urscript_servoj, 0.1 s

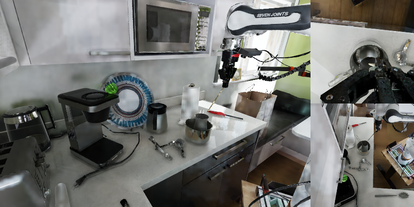R joints -23 -20 -15 -105 -4 86 -11, 326 -295 380, -1 0 -100, 46 89 0, 7. Camera 324 530 562, 40 -84 -36, -90 -43 1
servoj([-0.4083, -0.3531, -0.2615, -1.8350, -0.0766, 1.4973, -0.1884])
rq_move(235)

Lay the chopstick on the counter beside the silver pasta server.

servoj([-0.4048, -0.3834, -0.2416, -1.8733, -0.0729, 1.5235, -0.1642])
rq_move(255)
